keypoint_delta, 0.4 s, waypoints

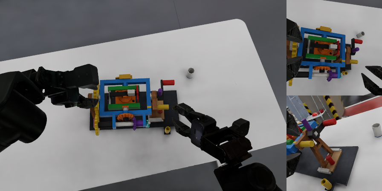R 100 917 295, -54 61 58, 2 69 -72, 35. L -145 815 325, 41 88 24, 14 20 -97, 29. Camera 1099, 0 93 37, 100 0 0

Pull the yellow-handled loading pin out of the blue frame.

R500500500501496505500503498 L464483469501500515497491521
